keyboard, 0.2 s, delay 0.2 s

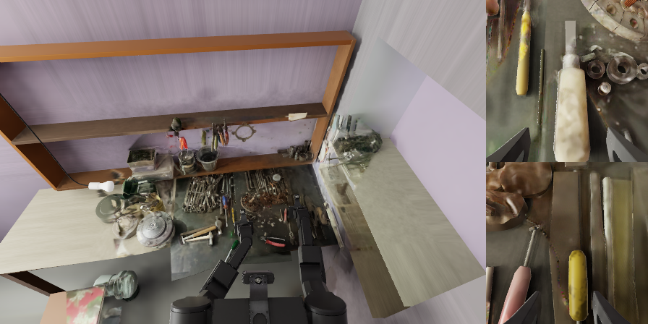R 322 1231 762, -3 77 63, 100 0 4, 37. L 6 1222 658, -7 76 65, 99 1 10, 56. Camera 1273, 0 72 69, 100 -1 0

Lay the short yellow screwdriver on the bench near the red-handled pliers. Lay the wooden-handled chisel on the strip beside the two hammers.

R> d2 f7 w6 x1 L> a1 f5 w8 e1 j1
